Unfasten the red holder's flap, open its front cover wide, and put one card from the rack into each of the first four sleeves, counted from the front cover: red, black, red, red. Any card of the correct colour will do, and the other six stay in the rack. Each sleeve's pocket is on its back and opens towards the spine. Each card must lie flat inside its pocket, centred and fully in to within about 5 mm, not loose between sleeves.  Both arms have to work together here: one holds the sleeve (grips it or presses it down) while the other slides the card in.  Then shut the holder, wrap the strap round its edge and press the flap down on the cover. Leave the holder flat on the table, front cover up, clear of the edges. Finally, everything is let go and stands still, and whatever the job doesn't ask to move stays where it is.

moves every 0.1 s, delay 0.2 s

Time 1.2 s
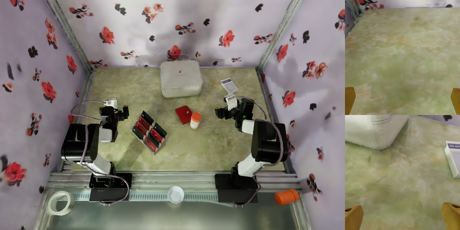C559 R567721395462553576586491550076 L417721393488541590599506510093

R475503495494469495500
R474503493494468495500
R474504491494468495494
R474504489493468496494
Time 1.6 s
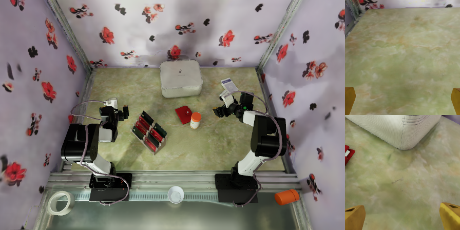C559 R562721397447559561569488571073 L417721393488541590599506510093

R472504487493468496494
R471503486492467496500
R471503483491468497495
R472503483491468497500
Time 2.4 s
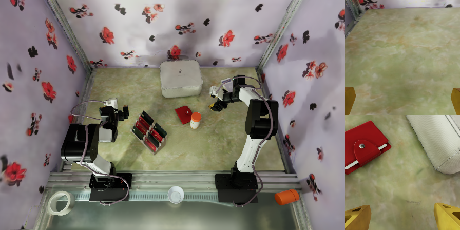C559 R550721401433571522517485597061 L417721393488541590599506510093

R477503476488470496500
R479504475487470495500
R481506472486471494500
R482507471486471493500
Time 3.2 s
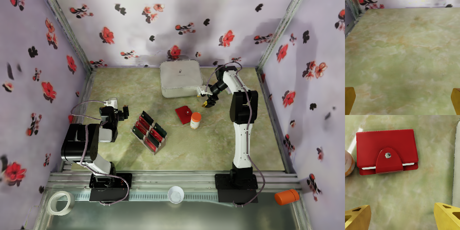C559 R537724400439578484466492594061 L417721393488541590599506510093

R494505480490494499500
R494505481490495499500
R495506480490497499500
R494507480490498499500
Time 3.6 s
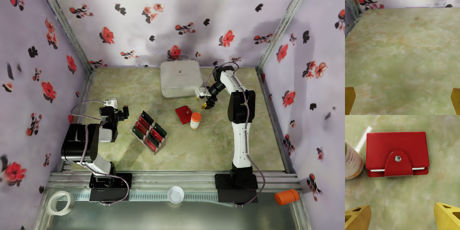C559 R536725399441578480461494592061 L417721393488541590599506510093

R493509480490498499500
R494509481491498500500
R496507484492499500500
R497505486492499500500
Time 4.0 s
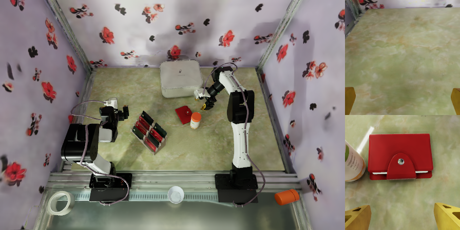C559 R535726397442578478459495591061 L417721393488541590599506510093

R498503487493499500500
R498502487493499500500
R498502487493499500500
R498502487493499500500
R498502488493500500500
R499502489494500500500
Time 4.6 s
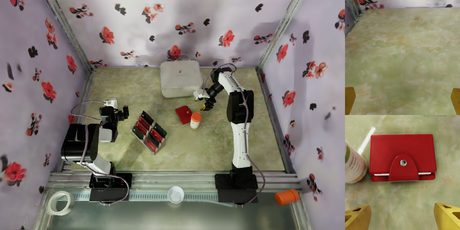C559 R534727396442578477459497591061 L417721393488541590599506510093

R499502492495500500500
R500501496497500500500
hold
R499498501
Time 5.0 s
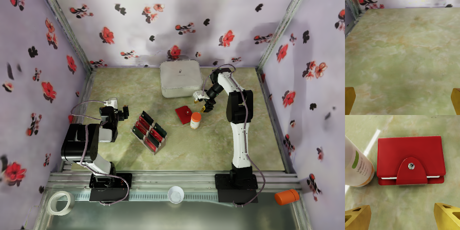C559 R534728393443577472458502591061 L417721393488541590599506510093

R499497502
R499497503
R499497503
R499497503
R499497503
R499497502
R499498502
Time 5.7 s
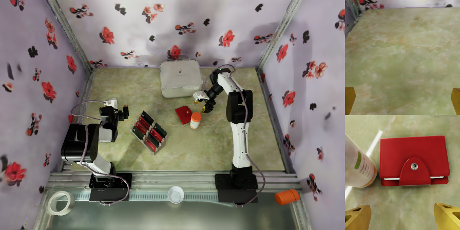C559 R534728393443577471459503591061 L417721393488541590599506510093

hold
hold
hold
hold
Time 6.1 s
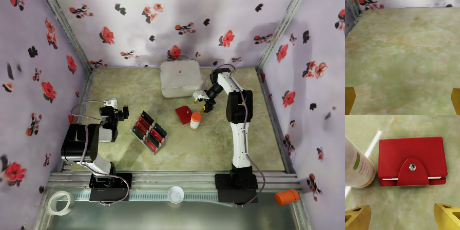C559 R534727393442577472458502591061 L417721393488541590599506510093

hold
R491508500
R484514500
R482516501
R483520502
R487522503
R489522503500501500500
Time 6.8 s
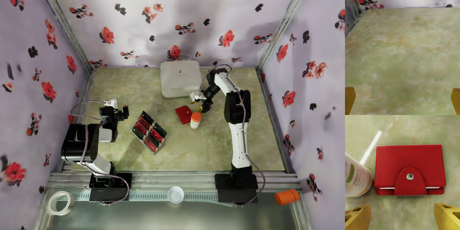C559 R530728393443577471457501590061 L417721393488541590599506510093

R490521503
R491518503
R493516503
R495516502
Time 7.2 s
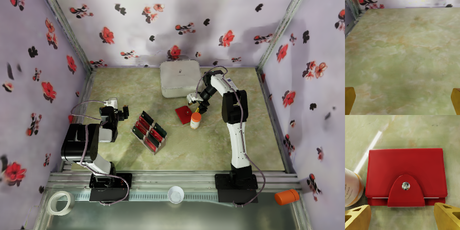C559 R525732393443577471456502590061 L417721393488541590599506510093

R497517502
R497519500
R497518501
R498515501
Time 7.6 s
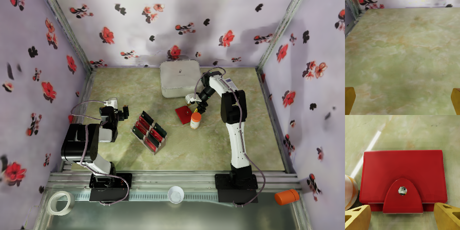C559 R524734393443577471456501590061 L417721393488541590599506510093

R499512502
R499511501
R500511501
R500510501
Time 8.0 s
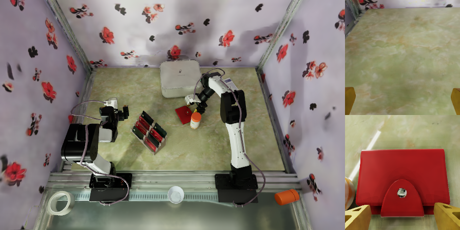C559 R524735393443577471456501590061 L417721393488541590599506510093

R500508501
R500505502
R500503501
hold
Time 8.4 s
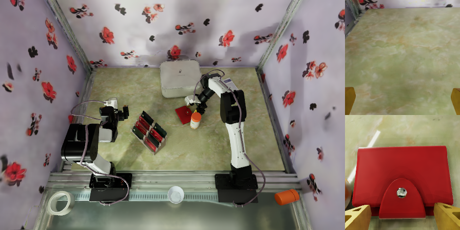C559 R524737393443577471457501590061 L417721393488541590599506510093

hold
hold
hold
R500500499499500500491
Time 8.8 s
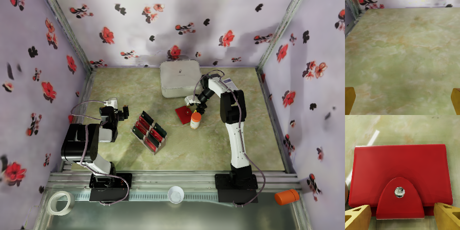C559 R524738394443577472457501590061 L417721393488541590599506510093

R500500499499500500491
R500500499499500500482
R500499499499500500482
R500499500500500500482
R500499500500500500484
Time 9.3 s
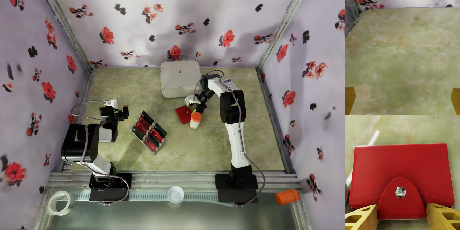C559 R524738393443577472457501590042 L417721393488541590599506510093

R500499500500500500491
R500499500500500500491
R499492502500500500491 L505489491499504500493
R497485504 L510478482499508500493
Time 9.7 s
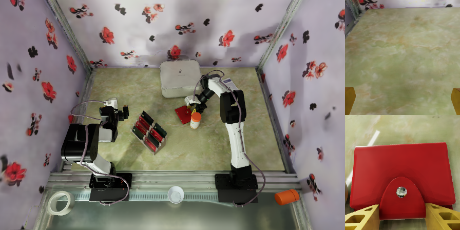C559 R524738393443577472457501590042 L417721393488541590599506510093

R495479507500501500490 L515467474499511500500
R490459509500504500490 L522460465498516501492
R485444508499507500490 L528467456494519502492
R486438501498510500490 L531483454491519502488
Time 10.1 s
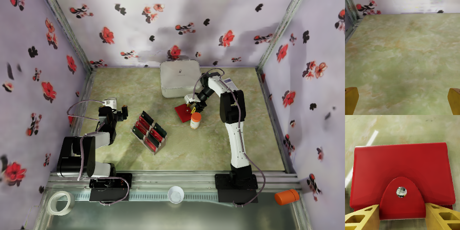C559 R523734396442577474458500591042 L420710388495538592600505503083

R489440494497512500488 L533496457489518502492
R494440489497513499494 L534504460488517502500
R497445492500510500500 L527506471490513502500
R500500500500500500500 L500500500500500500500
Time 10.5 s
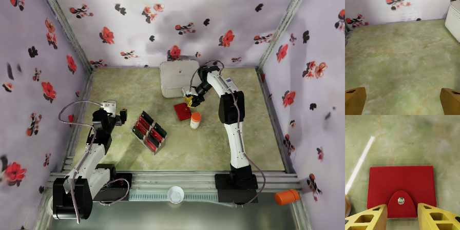C559 R519723398441577476466503594027 L427702377507540592599506490072

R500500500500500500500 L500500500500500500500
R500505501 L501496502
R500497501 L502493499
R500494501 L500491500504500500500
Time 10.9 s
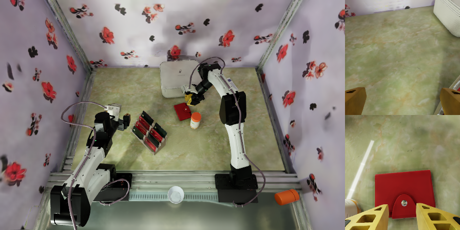C559 R518719397440577477470505595026 L430705373512546588599506484072

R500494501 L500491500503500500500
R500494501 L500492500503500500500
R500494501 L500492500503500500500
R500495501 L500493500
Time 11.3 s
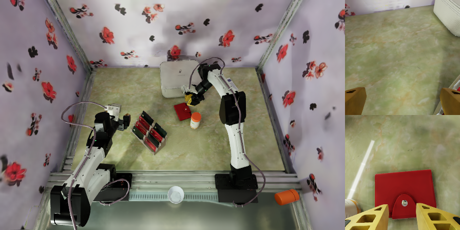C559 R518719397440577477470505595026 L430705373512546588599506484072

R500495501 L500495500
R500495501 L500497500
R500495501
R500495501
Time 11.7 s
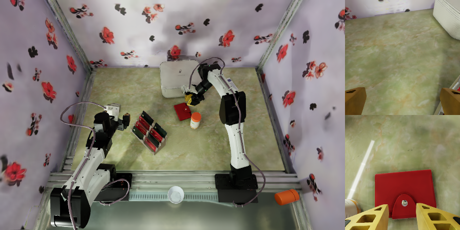C559 R518719397440577477470505595026 L430703373512544589599506484072

R500495501
R504505503503499500518
R508516505503498500518
R511526507504497501528
R513530510505496501519
